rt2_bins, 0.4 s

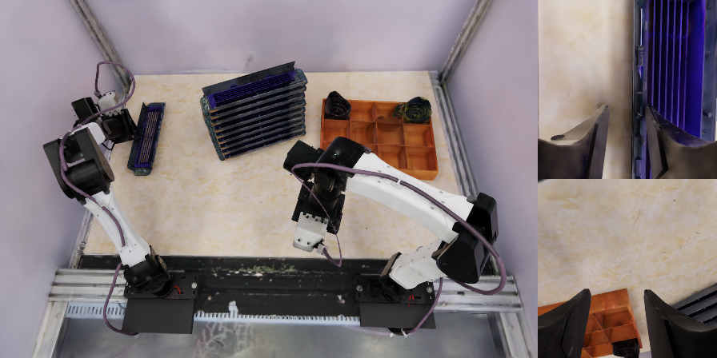R 154 -105 184, -9 13 -99, 28 95 10, 50. L 499 484 24, 73 -16 -67, 3 -97 25, 34. Camera -184 -40 956, 48 6 -88, 3 -100 -6

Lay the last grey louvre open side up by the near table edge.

0 128 128 128 128 128 128 109 129 127 128 128 127 127 255
